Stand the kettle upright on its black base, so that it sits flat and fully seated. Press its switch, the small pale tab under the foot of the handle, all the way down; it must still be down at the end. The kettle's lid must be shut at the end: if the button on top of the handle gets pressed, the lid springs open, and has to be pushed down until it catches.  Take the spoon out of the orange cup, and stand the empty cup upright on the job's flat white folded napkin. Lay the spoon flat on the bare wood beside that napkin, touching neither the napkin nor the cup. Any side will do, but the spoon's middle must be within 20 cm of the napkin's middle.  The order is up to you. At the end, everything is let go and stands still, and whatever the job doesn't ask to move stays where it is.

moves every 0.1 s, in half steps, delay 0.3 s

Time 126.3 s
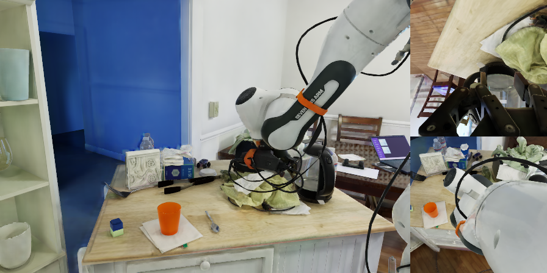C513 R575581464552578533436510577043e596466357

R560524531521498495483
R559534535523498493483
R542532533521496495486
R535548536519496497481
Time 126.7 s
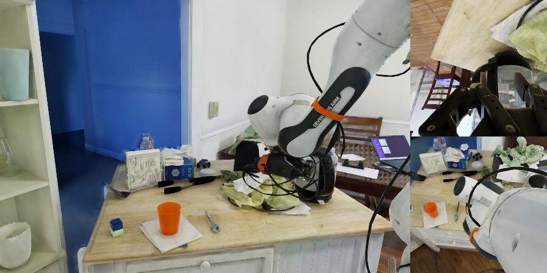C513 R585583465556574537438508578042e597466356

R530562539517498496485
R532570543517498496484
R532580545515498496480
R527580549515498496490
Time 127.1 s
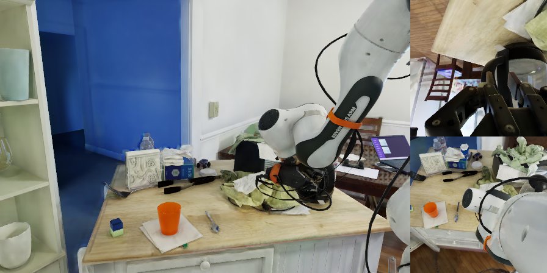C513 R595587466560567543439505579023e597466358

R521574548512496498491
R507556548510496502500
R500546551508496503500
R496538554507496505500
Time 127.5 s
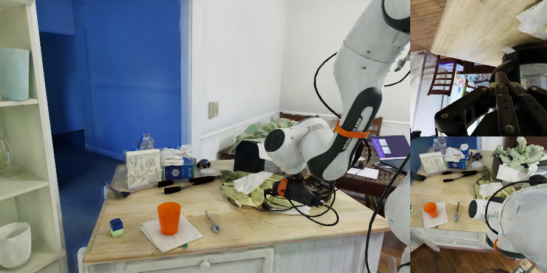C513 R604598468565561546440504580000e595468367

R496536554505494505500
R494534552505494505500
R493534547505494505500
R491532547505494507500
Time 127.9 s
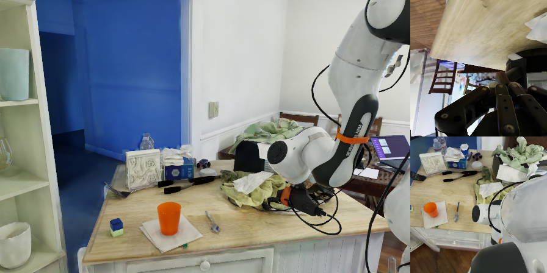C513 R607602469565560546440503580000e593470373

R491530545503494507500
R491530545503494507500
R491526545503494505500
R487524543505494505500
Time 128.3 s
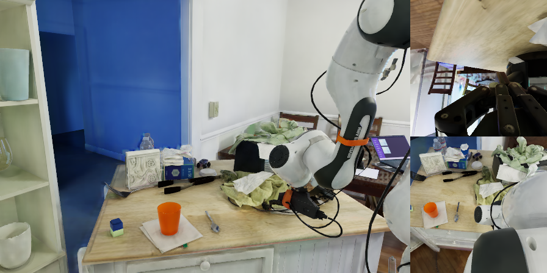C513 R609605471565560547440503580000e592471376

R484520540505494505500
R482516538505494507500
R482514536503494507500
R482512536503494507500
